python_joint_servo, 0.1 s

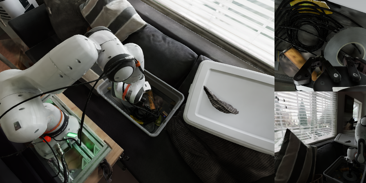R joints -17 68 -1 -114 -37 181 3, 452 -97 66, -3 0 -100, -28 96 1, 47. Camera 110 -396 1119, 34 30 -89, 66 -75 0
arm.servo_j([-0.294, 1.181, -0.023, -1.981, -0.643, 3.156, 0.058])
arm.gripper.move(0.047)

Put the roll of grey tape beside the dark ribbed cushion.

arm.servo_j([-0.276, 1.208, -0.040, -1.966, -0.640, 3.196, 0.076])
arm.gripper.move(0.006)
